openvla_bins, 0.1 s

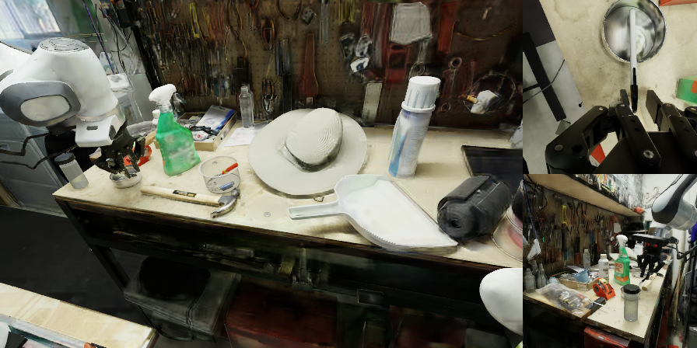R -365 -9 713, -4 64 76, 59 -60 54, 27. Camera 450, -8 -82 -57

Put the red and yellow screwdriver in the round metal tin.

146 123 117 122 130 113 80
